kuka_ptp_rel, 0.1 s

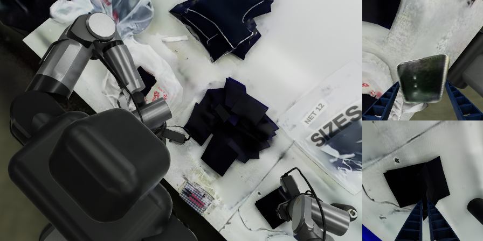R joints -60 -90 84 -93 90 -50 47, 339 -450 94, 8 -3 -100, 90 -43 8, 9. L joints -77 42 -88 -130 -115 -79 -138, 189 73 100, 0 0 -100, -87 -49 0, 80. Camera 110 -144 1150, 18 17 -97, 69 -72 0

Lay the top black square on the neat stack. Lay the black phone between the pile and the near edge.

R: PTP_REL {A1 1.08, A2 -0.20, A3 0.84, A4 -1.97, A5 2.38, A6 1.67, A7 2.62}
R: GRIP(0.0)
L: PTP_REL {A1 0.04, A2 -3.19, A3 -0.42, A4 2.38, A5 -0.59, A6 -0.17, A7 -0.59}
L: GRIP(38.6)
